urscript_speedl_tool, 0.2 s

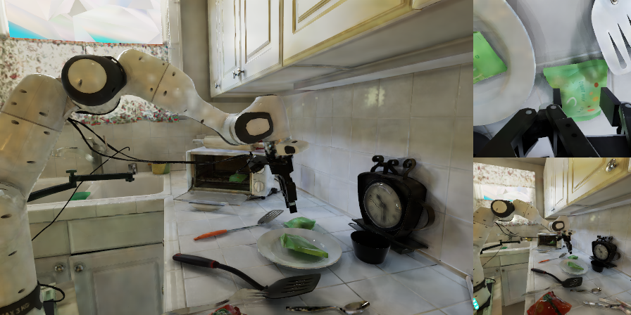R 164 278 794, 21 98 -1, -3 2 100, 44. Camera 350, 0 15 99, 100 2 0

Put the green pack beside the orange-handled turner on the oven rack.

speedl(in_tool([-0.065, 0.036, -0.019, 0.02, -0.89, 0.02]), a=5)
rq_move(7)
